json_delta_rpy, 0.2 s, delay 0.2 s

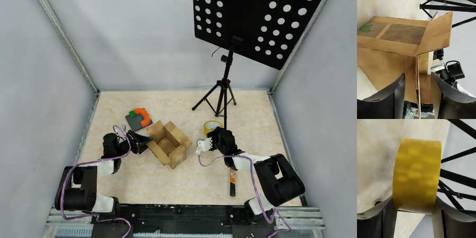R 392 -186 78, 79 31 -53, 52 11 85, 46. L 320 162 126, 65 -71 -28, 19 -21 96, 35. Camera -111 -12 986, 54 3 -84, 1 -100 -3

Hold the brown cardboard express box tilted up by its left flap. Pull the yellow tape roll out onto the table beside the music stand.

{"right": {"position": {"x": 0.9, "y": -0.2, "z": -12.5}, "rotation": {"roll": -1.4, "pitch": -0.5, "yaw": 0.8}, "grip": 0.05}, "left": {"position": {"x": -15.0, "y": 18.8, "z": 11.0}, "rotation": {"roll": 0.0, "pitch": -0.3, "yaw": 0.1}, "grip": 0.44}}
